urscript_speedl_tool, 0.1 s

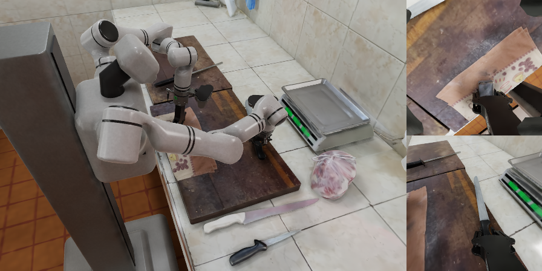R 212 816 827, 3 86 50, 100 0 -5, 32. L -103 801 882, -13 99 5, -36 0 -93, 50. Camera 867, 0 69 72, 100 0 0

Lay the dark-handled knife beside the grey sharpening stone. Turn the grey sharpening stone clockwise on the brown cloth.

speedl(in_tool([0.000, 0.000, 0.000, 0.00, 0.00, 0.00]), a=5) # right
rq_move(196) # right
speedl(in_tool([-0.004, -0.006, 0.023, 0.08, -0.03, 0.61]), a=5) # left
rq_move(100) # left
